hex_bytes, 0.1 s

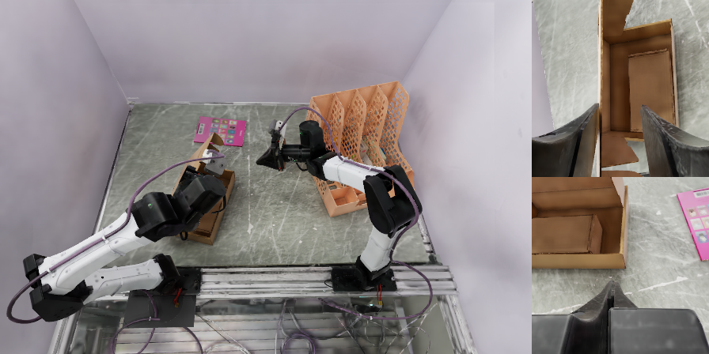R 11 793 537, -96 25 15, 18 11 98, 0. L -162 699 379, 0 52 85, 89 40 -24, 43. Camera 949, 3 86 51, 100 -4 0

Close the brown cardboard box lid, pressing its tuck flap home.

800800800800800800FFF8008008007F780A7FF852
